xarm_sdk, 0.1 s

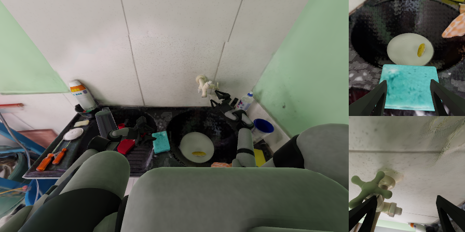R 629 -199 192, 88 45 15, 13 6 -99, 78. L 401 167 103, 27 -84 -47, -95 -31 0, 56. Base. Camera 63 59 609, 69 -1 -73, 0 -100 1
right.set_servo_cartesian([629.5, -199.0, 191.9, -81.4, -0.2, -62.9])
right.set_gripper_position(736)
left.set_servo_cartesian([400.8, 167.3, 102.6, -179.7, -62.3, -72.3])
left.set_gripper_position(526)
base.move(0.0, 0.0, 0.0)

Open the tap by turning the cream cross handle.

right.set_servo_cartesian([629.4, -199.0, 191.9, -81.5, -0.2, -63.0])
left.set_servo_cartesian([400.9, 167.1, 102.6, -179.6, -62.4, -72.5])
left.set_gripper_position(525)
base.move(-0.2, 0.1, 0.0)
